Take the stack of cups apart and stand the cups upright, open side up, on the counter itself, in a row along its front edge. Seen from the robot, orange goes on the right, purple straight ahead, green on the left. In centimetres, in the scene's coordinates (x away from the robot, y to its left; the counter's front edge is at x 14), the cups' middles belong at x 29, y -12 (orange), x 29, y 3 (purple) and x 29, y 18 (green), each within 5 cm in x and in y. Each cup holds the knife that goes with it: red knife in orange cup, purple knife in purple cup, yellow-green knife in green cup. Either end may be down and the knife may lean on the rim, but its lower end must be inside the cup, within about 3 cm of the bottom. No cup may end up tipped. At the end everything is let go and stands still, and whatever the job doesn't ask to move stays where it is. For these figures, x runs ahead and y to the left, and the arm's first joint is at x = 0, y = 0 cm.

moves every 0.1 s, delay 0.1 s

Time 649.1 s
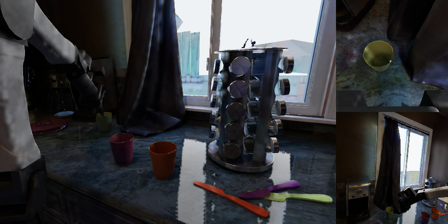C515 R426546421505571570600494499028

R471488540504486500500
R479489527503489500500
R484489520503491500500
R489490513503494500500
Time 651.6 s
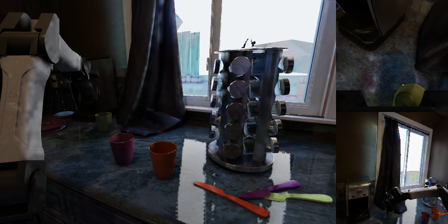C515 R413550443492569572599495515028

R500506504500503500500
R501506503500503500500
R501508503500503500500
R503509502499503500500
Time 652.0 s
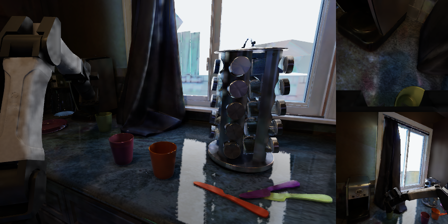C515 R412552445492569572599495516028

R503509501499504500500
R503506500499504500500
R503503500500503500500
R504502500500503500500
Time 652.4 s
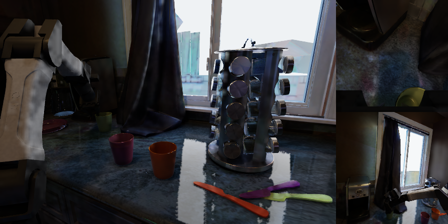C515 R412554445492569572599495516028

R504502499500503500500
R504502498499503500500
R504503498499503500500
R504503498499503500500
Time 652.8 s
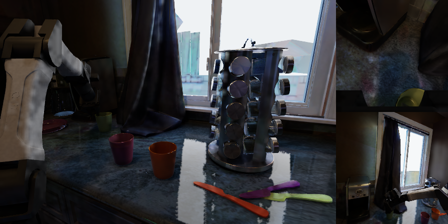C515 R412553446492568573599495515028

R503503498
R503503498
R502503498
R502503498
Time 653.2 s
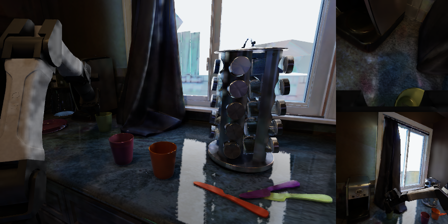C515 R413553446494568573599495513028

R501503498
R501503498
R501502498499500500471
R501503498499500500471
R501502498499500500487
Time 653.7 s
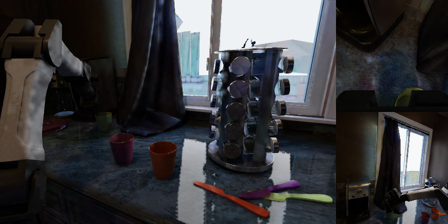C515 R413553446494568573599495513001

R500502499
R500502499
hold
R499490502502500500499
R499478506503500501499
R502471493
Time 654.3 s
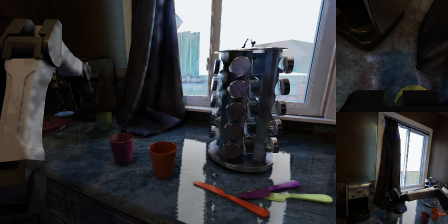C515 R413554445494569572599495513001

R504462482502500500499
R507463466
R509463456504500501499
R508465464506500501499
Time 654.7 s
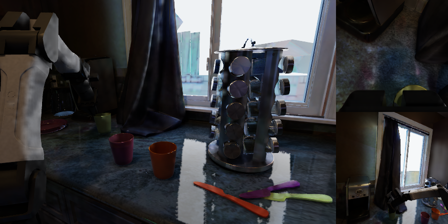C515 R414552436495573568599495513001

R505468476507500501499
R503473490507499501499
R502477497506499501499
R501478501506500501499
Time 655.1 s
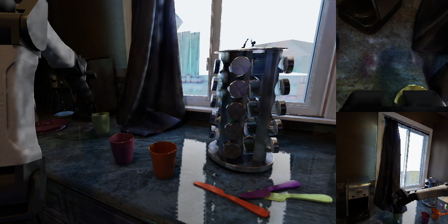C515 R416549428495573568599495513001

R501477502506500501499
R501477502506500501499
R501477502506499501499
R501479502506499501499
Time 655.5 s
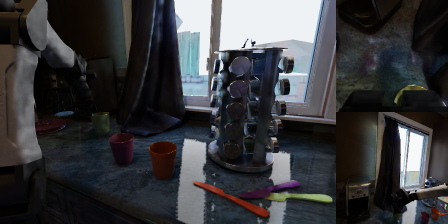C515 R416547428495572570599495513001

R501486502504500501499
R501496501
R500503500
R500504500
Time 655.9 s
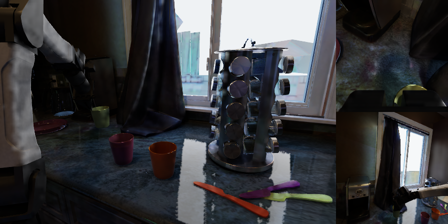C515 R416543428494568573599495512001

R500504500
R500504500
R500503500
R500503500
R500503500
R500503500
R500503500
R500503500
R500503494
R501504488
R502504475
R502496465502502500499
R503485453505503501499
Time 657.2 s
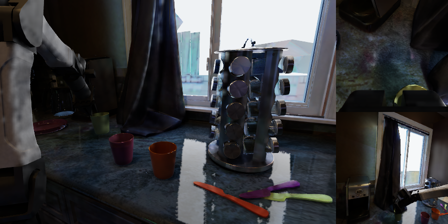C515 R417549422495573569599495513001

R503481446506503501499
R503485441506504500499
R502491440505504500499
R501501452504504500499
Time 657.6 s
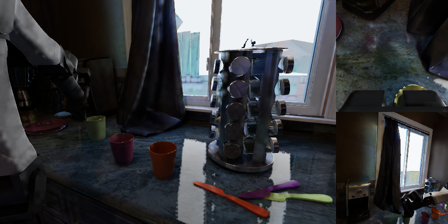C515 R420547400496571570599495510001

R502509465503504500499
R501513482502504500499
R500514492502503500499
R498509499503502500499
